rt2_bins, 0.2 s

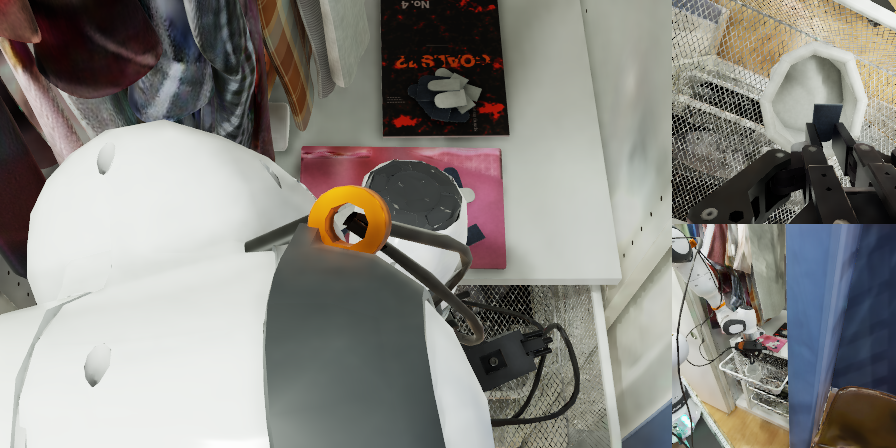R 418 110 -28, -6 0 -100, -66 75 4, 16. Camera 149 61 869, 41 15 -90, 31 -95 -2

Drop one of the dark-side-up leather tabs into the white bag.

0 128 128 119 123 132 125 255
